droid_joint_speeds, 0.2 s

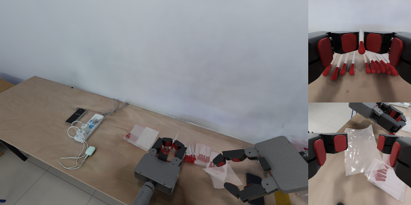R joints 117 -45 67 65 -74 90 -99, 392 -282 151, -1 83 -56, 100 3 2, 51. L joints 62 101 14 -49 60 57 -123, 623 -107 94, 87 -43 -22, -44 -90 0, 1. Torso joints 592. Base. Camera 133 0 804, 75 0 -66, 0 -100 -1

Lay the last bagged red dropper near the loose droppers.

[0.00, 0.00, 0.00, 0.00, 0.00, 0.00, 0.00, 0.62, 0.03, 0.06, 0.08, 0.25, 0.06, -0.02, -0.21, 1.00, 0.000, 0.000, 0.000, 0.00]
